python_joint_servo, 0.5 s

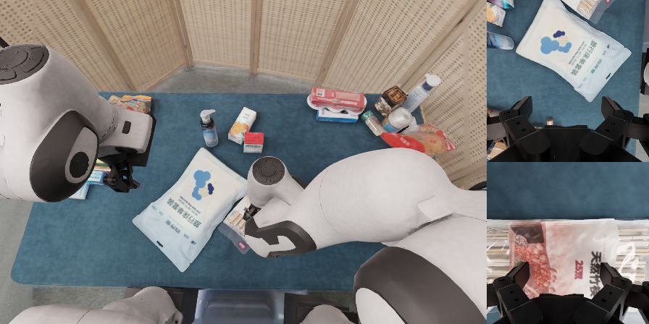R joints 7 15 20 -154 -23 167 128, 339 -40 24, -1 0 -100, -82 57 0, 85. L joints 0 -41 1 -153 -1 114 45, 337 248 327, 3 -3 -100, -100 -1 -3, 85. Camera 143 -8 871, 38 4 -92, 9 -100 -1
right.servo_j([0.121, 0.259, 0.353, -2.685, -0.400, 2.908, 2.236])
right.gripper.move(0.085)
left.servo_j([-0.006, -0.720, 0.017, -2.670, -0.014, 1.982, 0.784])
left.gripper.move(0.085)

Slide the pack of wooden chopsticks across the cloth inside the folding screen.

right.servo_j([0.090, 0.273, 0.315, -2.703, -0.424, 2.942, 2.195])
